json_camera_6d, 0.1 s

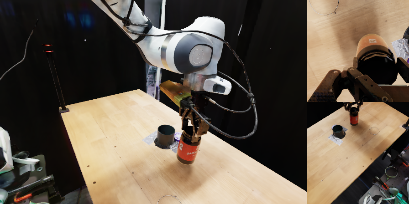R 124 109 520, -5 91 41, -31 -40 86, 61. Camera 487, 4 -89 -46
{"arm": {"position": [0.124, 0.109, 0.520], "rotation": [-0.948, 0.086, -0.307, -0.314, -0.403, 0.860], "gripper": 0.061}}

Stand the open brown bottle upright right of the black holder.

{"arm": {"position": [0.137, 0.124, 0.537], "rotation": [-0.949, 0.115, -0.292, -0.313, -0.432, 0.846], "gripper": 0.022}}
